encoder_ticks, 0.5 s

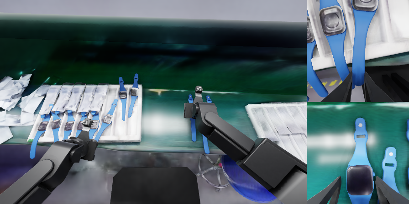R joints -13 22 46 -89 -33 -45 55, 509 -174 27, 41 -3 -91, -8 -100 -1, 57. L joints -18 -39 -25 110 30 20 -56, 346 265 44, 32 -8 -94, -21 -98 1, 18. Torso joints 20. Base. Camera 220 24 625, 50 -1 -87, -1 -100 1
1896,2300,2572,1039,1674,1531,2673,57,1845,1609,1763,3302,2393,2274,1413,18,20,0,0,2048

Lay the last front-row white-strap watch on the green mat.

1964,2327,2393,866,1424,1663,2651,72,1850,1636,1876,3389,2736,2212,1385,0,20,0,0,2049
